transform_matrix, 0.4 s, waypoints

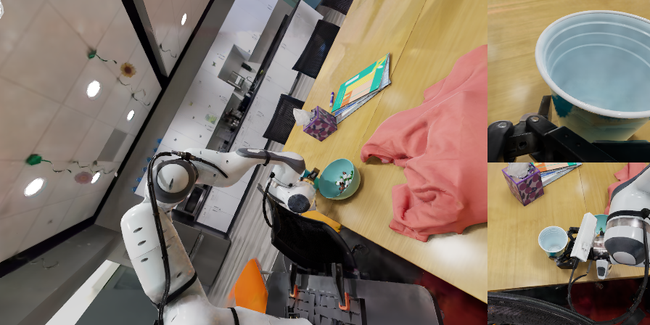R 607 63 53, 73 48 -49, 56 -83 2, 88. Camera 80 -564 568, 56 80 -22, 24 -42 -88
matrix: 0.396 0.558 0.730 0.607 0.283 -0.830 0.481 0.063 0.873 0.016 -0.487 0.053; gripper: 0.088

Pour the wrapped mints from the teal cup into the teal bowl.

matrix: 0.498 0.560 0.662 0.552 0.352 -0.828 0.436 0.026 0.792 0.015 -0.610 0.112
